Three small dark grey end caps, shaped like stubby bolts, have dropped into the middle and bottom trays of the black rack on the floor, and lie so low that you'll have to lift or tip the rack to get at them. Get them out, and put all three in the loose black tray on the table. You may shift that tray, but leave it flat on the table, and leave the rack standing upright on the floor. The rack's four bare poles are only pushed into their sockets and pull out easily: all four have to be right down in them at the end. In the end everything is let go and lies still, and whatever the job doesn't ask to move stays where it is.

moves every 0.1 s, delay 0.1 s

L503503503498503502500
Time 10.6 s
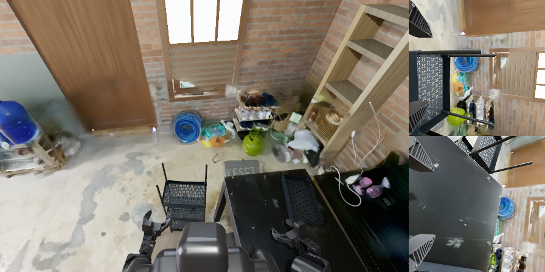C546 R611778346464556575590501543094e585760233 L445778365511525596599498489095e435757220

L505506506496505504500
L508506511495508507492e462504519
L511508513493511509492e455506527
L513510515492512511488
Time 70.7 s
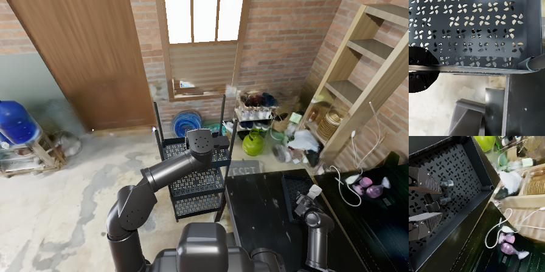C546 R669781383550569552572500430032e621749275 L500688374499600507520507402003e452638311

hold
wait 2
R500506500
R500512500
R499511499
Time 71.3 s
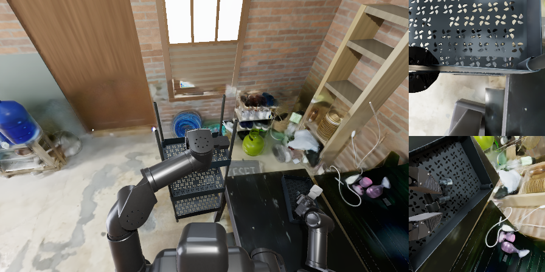C546 R670782383551569552571500430032e621749275 L500688374499600507520507402003e452638311

R499513499
R500514500
R499513498
R499512498
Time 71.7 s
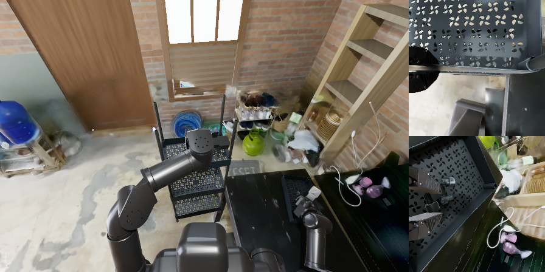C546 R670786383551569552571500430032e620750274 L500688374499600507520507402003e452638311

R499514499
R498512499
R499512499
R500514500
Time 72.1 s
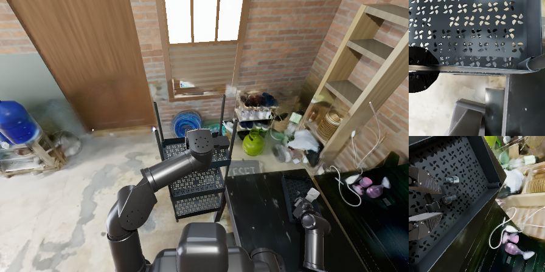C546 R670790383551569552571500430032e619751273 L500688374499600507520507402003e452638311

R499513499
R498512499
R499514499
R498516498
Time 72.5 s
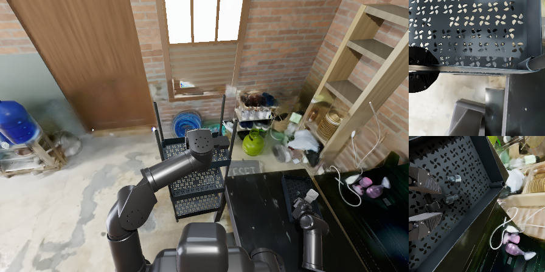C546 R670794383551569552571500430032e619752273 L500688374499600507520507402003e452638311

R499513498
R499508499499499501514
R499504499499499501512
R500502499500500500510
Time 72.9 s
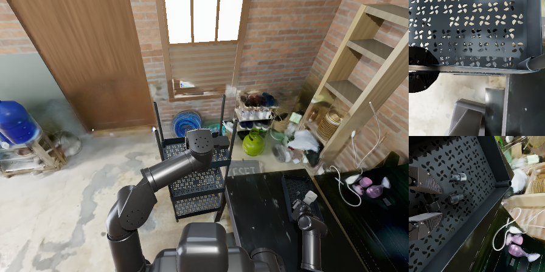C546 R670798382550570551571500430036e618753273 L500688374499600507520507402003e452638311

R500501500
hold
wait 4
R500495500
R500488500
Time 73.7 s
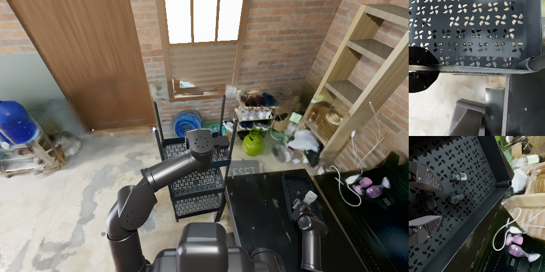C546 R670798382550570551571500430043e618753273 L500688374499600507520507402003e452638311

R501489500
R502488501
R501486500
R502487501
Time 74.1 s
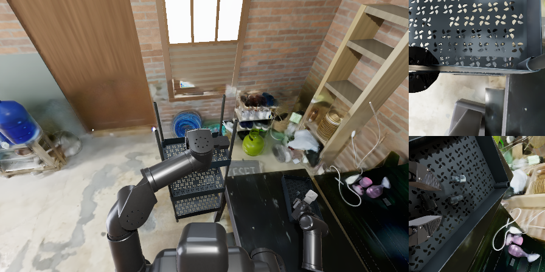C546 R669795382550570551572500430043e619752273 L500688374499600507520507402003e452638311

R502487501
R501485501
R502487502
R502488501501500500505
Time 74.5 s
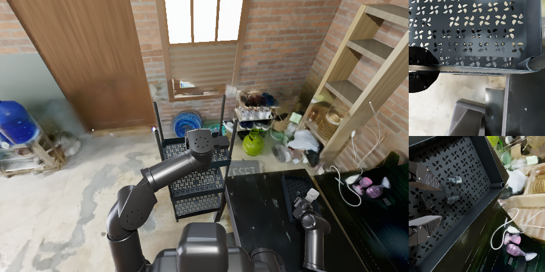C546 R669790382550570551572500430043e620751273 L500688374499600507520507402003e452638311

R502486500500500500505
R503487501
R502487502501500500508
R501486500500500500507
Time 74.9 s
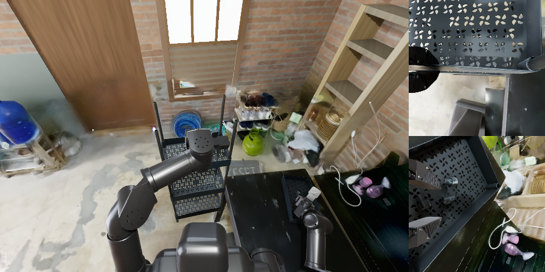C546 R669786382549570551572500430048e620750274 L500688374499600507520507402003e452638311

R502487501501501499505
R501487501501501499509
R501486500500500500508
R502488501501500500505
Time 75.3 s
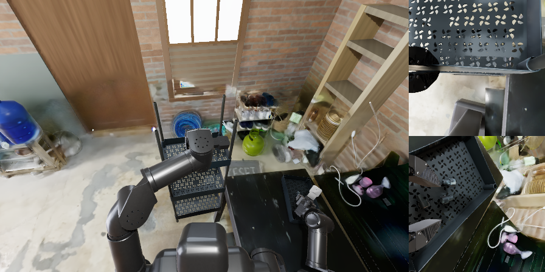C546 R669782382550570551572500430057e621749275 L500688374499600507520507402003e452638311

R503487501501501500508
R501486501500501500507
R502488501501500499506
R502488501501500500509
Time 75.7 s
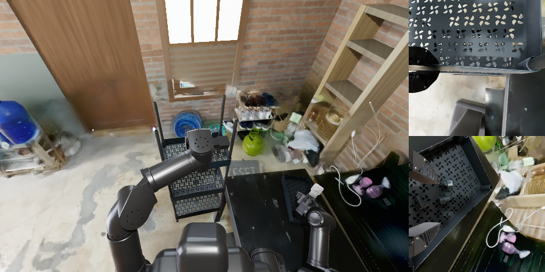C546 R669778382550570551572500430065e622748276 L500688374499600507520507402003e452638311

R501486500500500500507
R502488501501501499505
R502488501501501500508
R501486500500500500507
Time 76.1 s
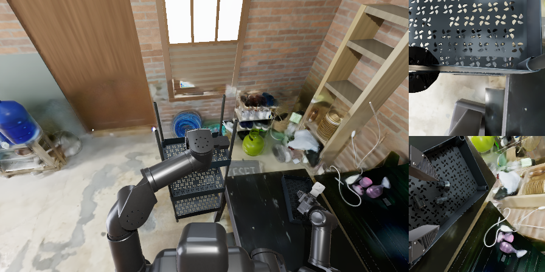C546 R669774382550570551572500430073e623747277 L500688374499600507520507402003e452638311

R503488500501500500505
R502494500
R501498500
hold
